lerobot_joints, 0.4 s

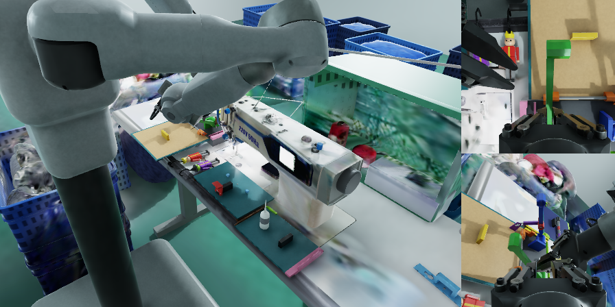R joints 26 59 -104 122 41 -22 35, 394 123 179, 50 70 -50, 71 0 71, 25. L joints -50 -69 120 -94 11 -24 32, 459 167 95, 0 0 -100, 1 100 0, 10. Camera -124 -763 711, 50 65 -58, 80 -61 0
{"right_j1.pos": 26.5, "right_j2.pos": 59.2, "right_j3.pos": -103.6, "right_j4.pos": 121.6, "right_j5.pos": 41.1, "right_j6.pos": -21.8, "right_j7.pos": 34.8, "right_grip.pos": 28, "left_j1.pos": -49.7, "left_j2.pos": -69.0, "left_j3.pos": 120.5, "left_j4.pos": -93.9, "left_j5.pos": 10.8, "left_j6.pos": -23.6, "left_j7.pos": 31.6, "left_grip.pos": 11}

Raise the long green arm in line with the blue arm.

{"right_j1.pos": 26.4, "right_j2.pos": 61.2, "right_j3.pos": -103.9, "right_j4.pos": 120.1, "right_j5.pos": 42.4, "right_j6.pos": -20.8, "right_j7.pos": 35.6, "right_grip.pos": 27, "left_j1.pos": -50.2, "left_j2.pos": -69.8, "left_j3.pos": 120.1, "left_j4.pos": -91.9, "left_j5.pos": 9.4, "left_j6.pos": -25.3, "left_j7.pos": 32.3, "left_grip.pos": 8}
